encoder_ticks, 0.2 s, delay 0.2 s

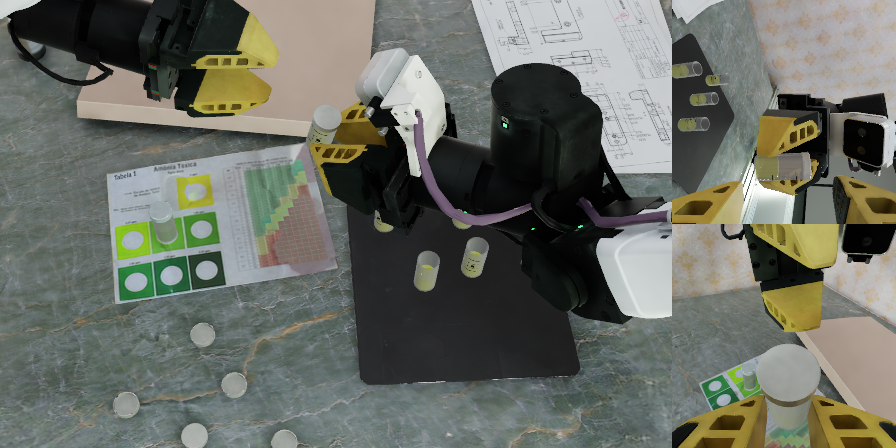R joints 34 89 38 38 -27 -10, 317 2 178, 46 86 -20, 89 -46 7, 19. L joints -8 120 100 -67 79 7, 362 58 211, -20 -96 -19, -20 -15 97, 43. Camera -112 2 711, 55 -1 -83, 0 -100 1
2436,3061,2483,2478,1740,1929,19,1955,3412,3183,1285,2948,2127,43

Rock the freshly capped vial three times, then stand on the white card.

2441,3060,2473,2367,1746,1928,0,1956,3417,3199,1258,3002,2194,43
